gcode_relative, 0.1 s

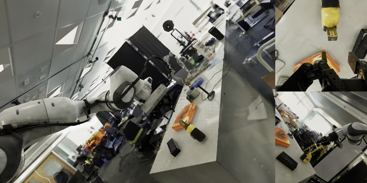R 651 76 194, 21 23 -95, -84 55 -5, 44. Camera 232 -531 442, 55 83 -8, 52 -41 -75

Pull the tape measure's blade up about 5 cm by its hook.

M2
